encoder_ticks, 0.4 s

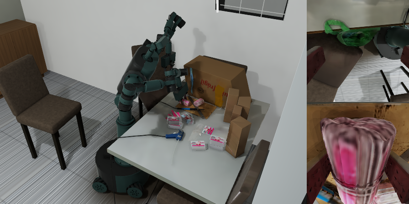R joints 12 136 138 32 -88 57 -67, 504 160 33, 28 10 -96, 40 89 21, 47. L joints -85 50 10 -149 -136 70 -70, 349 308 219, 2 -2 -100, -45 -89 1, 78. Base. Head -8 63. Camera 579 -1673 1271, -15 81 -56, 98 18 0
2181,3599,3614,2416,1049,2695,1283,47,1086,2616,2164,352,506,2847,1250,78,0,0,2048,1957,2763

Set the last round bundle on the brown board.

2193,3598,3618,2426,1050,2696,1286,65,1086,2616,2164,352,506,2847,1250,78,0,0,2048,1958,2764
